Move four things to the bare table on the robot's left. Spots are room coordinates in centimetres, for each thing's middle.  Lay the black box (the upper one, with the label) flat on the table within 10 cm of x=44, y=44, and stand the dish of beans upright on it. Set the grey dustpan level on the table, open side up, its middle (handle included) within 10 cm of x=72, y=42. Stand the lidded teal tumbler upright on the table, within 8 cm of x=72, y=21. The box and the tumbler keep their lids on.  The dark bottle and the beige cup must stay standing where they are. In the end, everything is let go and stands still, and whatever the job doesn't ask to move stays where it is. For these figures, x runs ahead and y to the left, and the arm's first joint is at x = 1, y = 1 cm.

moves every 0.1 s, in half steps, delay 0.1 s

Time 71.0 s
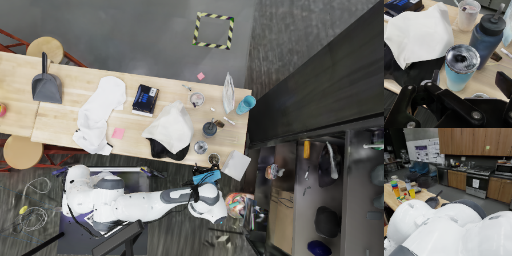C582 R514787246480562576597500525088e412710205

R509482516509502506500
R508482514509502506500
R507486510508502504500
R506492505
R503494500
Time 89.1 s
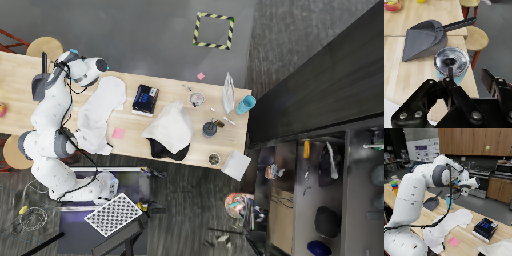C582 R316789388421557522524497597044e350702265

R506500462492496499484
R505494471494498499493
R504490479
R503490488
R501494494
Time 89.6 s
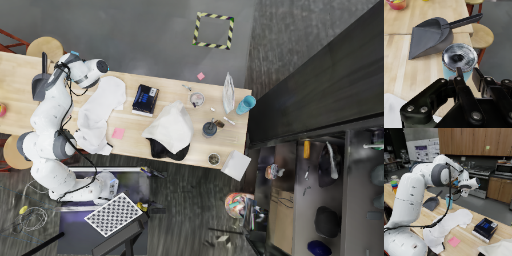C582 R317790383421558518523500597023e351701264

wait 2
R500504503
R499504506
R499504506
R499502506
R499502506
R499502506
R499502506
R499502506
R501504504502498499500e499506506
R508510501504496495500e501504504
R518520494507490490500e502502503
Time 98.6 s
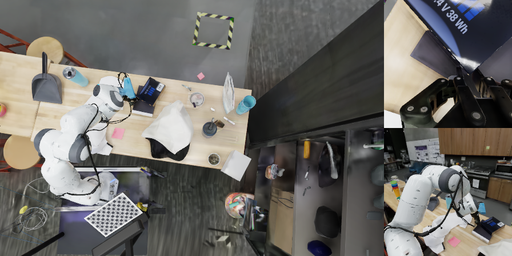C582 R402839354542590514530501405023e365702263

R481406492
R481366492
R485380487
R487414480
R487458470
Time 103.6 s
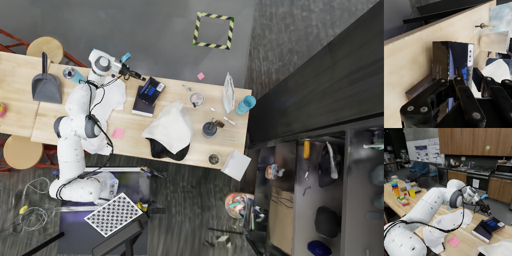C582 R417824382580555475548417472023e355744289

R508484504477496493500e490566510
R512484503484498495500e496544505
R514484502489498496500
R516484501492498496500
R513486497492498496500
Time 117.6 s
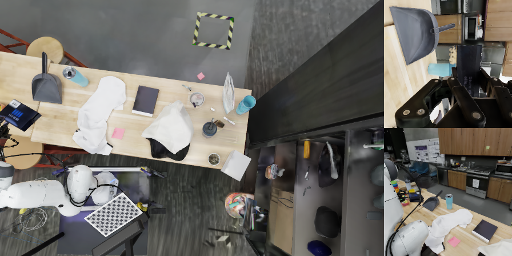C582 R227782307525531592514405528038e304694222

R498604501
R495598504502500506490
R494598505502500506490
R490596507503498508490
R492592509503498508490
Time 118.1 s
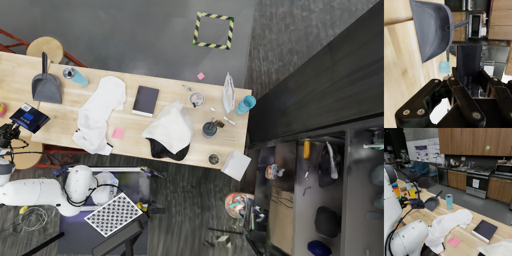C582 R228799306527532591513405529038e296700223

R492594509503498508490
R493596508504498505490
R493594508504498505490
R493596508502498506490
R493598508503498508490
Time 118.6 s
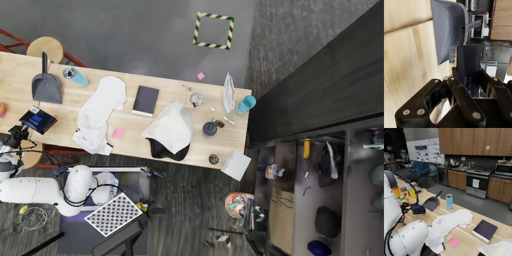C582 R228817306527531591512405529038e287710226

R494594509503498508490
R496580508503498508490
R496564508502498506490
R496546508502500506490
R498532507502500506490
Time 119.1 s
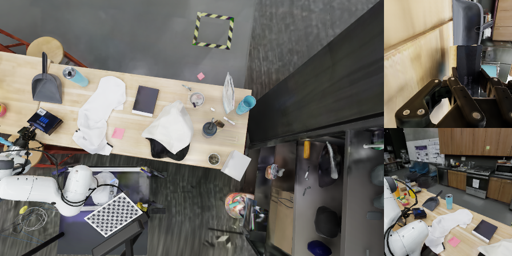C582 R227832306526531591512405529038e281719227

R498520507502500506490
R501520504500498507490
R502520503500498507518
R504520502500498507518
R504520502499498506518
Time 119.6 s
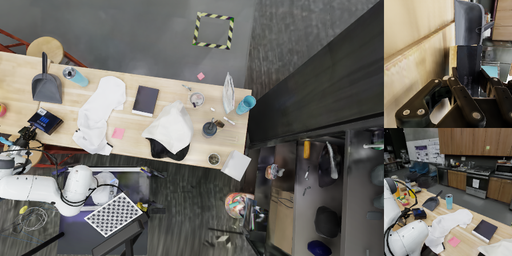C582 R226834307526530592513405528041e280721227

R506520501499498506512
R504520499499500506500
R504518499499500506500
R504518499499500506500
R504514499
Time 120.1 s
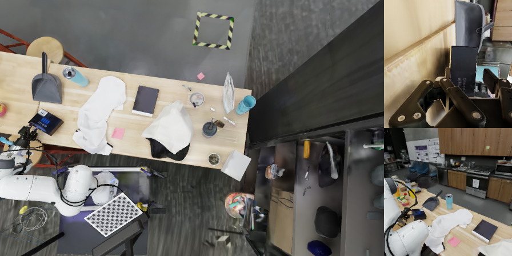C582 R226835307526530592513405528056e279721228

R506510501
R506504501
R506500501
R504498502
R505504504488500501500
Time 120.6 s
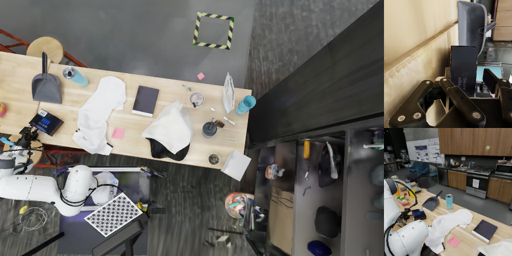C582 R226836307525531592515405528056e279722228

R504510505477498500500
R504514505467498500500
R506512501462498499500
R508516494462498499500
R511516484466500498500
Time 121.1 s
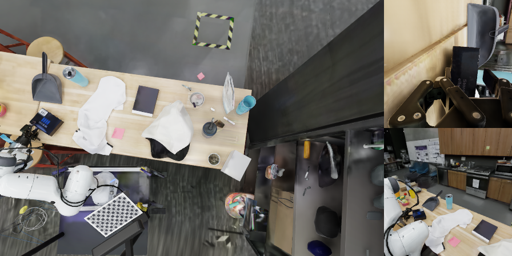C582 R225839310523542588516409539056e281720231

R509512473476500495500
R508508461484502495500
R504508446488502494500
R499506433488502494500
R496506422489502496500
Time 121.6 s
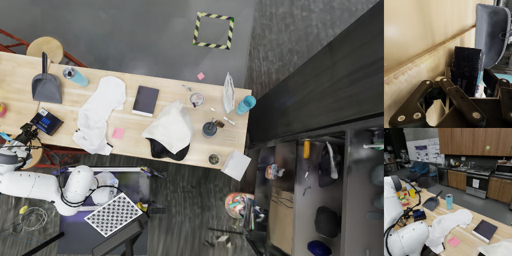C582 R225840310522549584517413546056e283718234

R494506414491502494500
R497484414491502494500
R500460417492502493500
R506424435494502495500
R510394454495502494500
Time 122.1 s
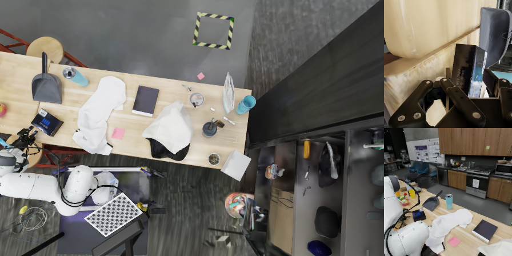C582 R221839300521551583517414548056e284716231

R516374468495502494500
R521368474494502492500
R523368475494502492474
R525372473492502493474
R525412471492502493477
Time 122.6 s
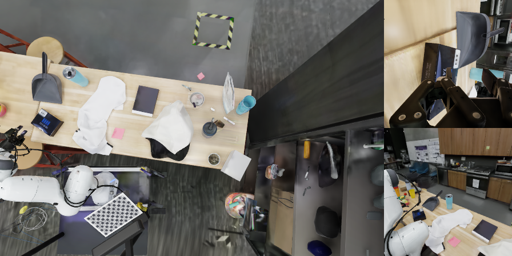C582 R220817299521550584517414547049e291706227

R525450471492502493486
R525484473492502493495
R523502475494502492500
R519506475494502492500
R513500480495502494500
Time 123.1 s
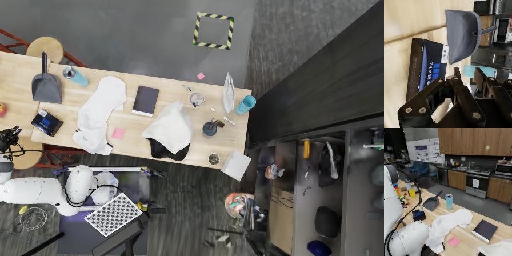C582 R222809297522551583517414548030e297700225

R506494488
R502492496
R500494500
hold
hold
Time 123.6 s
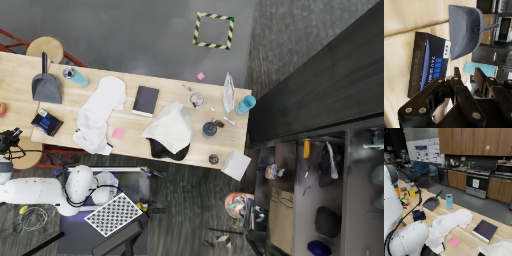C582 R223809295524552582515415550030e297699225

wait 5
R502502506e500500503
R510502520498506501500e502500509
R527502542498512504500e505502519
R545500569496522505500e507502530
R564500594496532508500e512504541
R584498617494540509500e516506553
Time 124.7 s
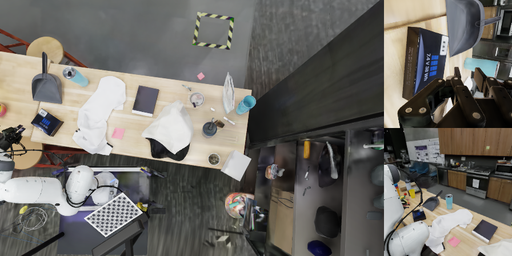C582 R228809301529553580519415550030e299699228

R603496635494548512500e520508563
R624496649494556515500e526508571
R646498658495562516500e533510576
R669498662493568518500e540512582
R695500663495572519500e548516586
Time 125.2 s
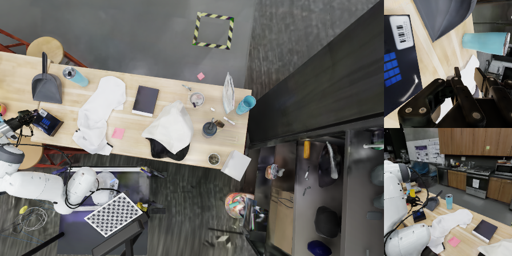C582 R253808327550559564541419543030e305699240

R719502658496578521500e558518589
R741504651497582522500e566520590
R761504638498586524500e578522589
R678508595499560516500e553522566
R693508584501562517500e559524563
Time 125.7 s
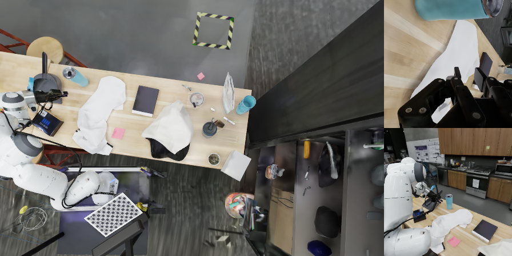C582 R301806355566569530567428517030e319700254

R715510570503570520500e570526562
R768508564505584524500e594526564
R711506553505564516500e573524553
R738506542508570517500e588526549
R753506521510576520500e598526543
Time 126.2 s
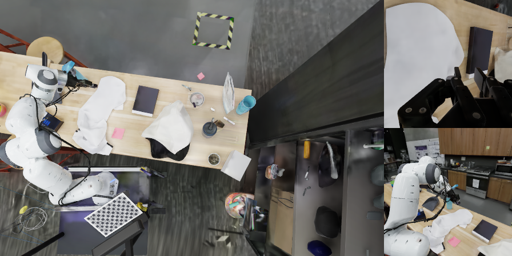C582 R347805365564577501576437484030e336701263

R794504499513588523500e618528536
R726504499511568517500e590526529
R744500480513572517500e601526521
R752500458516576518500e608526510
R788496429519586518500e624528498
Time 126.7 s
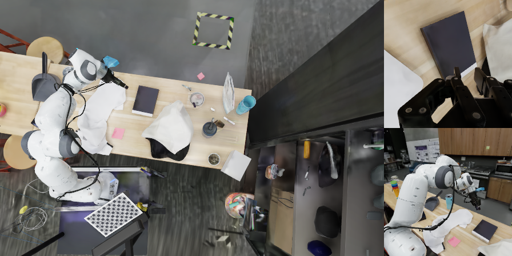C582 R397804361548585479567449446030e356702265

R720498445514566512500e596526500
R730496422517568512500e603526489
R729494401520572513500e604526478
R753490367523580513500e615526463
R693494397517562509500e588526473
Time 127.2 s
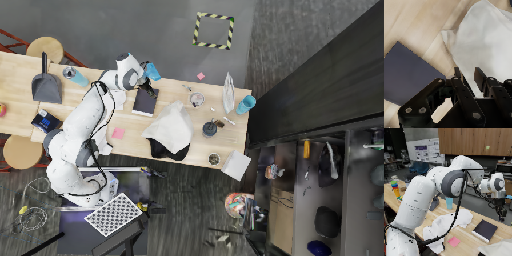C582 R445800342526592471539463416030e376704260

R696492375519564508500e590526464
R690490360519566508500e589528455
R703486327523572507500e593528441
R654490369516556505500e571526458
R651490352517558502500e571526451
